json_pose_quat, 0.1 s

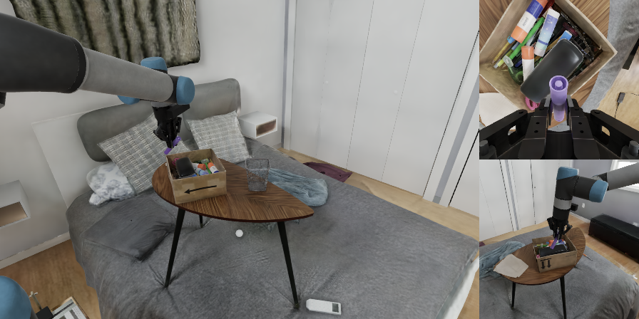R 682 159 206, 15 1 -99, -99 7 -15, 16. Camera -75 -454 586, 82 37 -44, 40 -92 -1
{"arm": {"position": [0.682, 0.159, 0.206], "rotation": [0.059, -0.678, 0.731, -0.048], "gripper": 0.016}}

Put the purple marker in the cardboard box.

{"arm": {"position": [0.694, 0.135, 0.174], "rotation": [0.127, -0.632, 0.764, 0.036], "gripper": 0.000}}
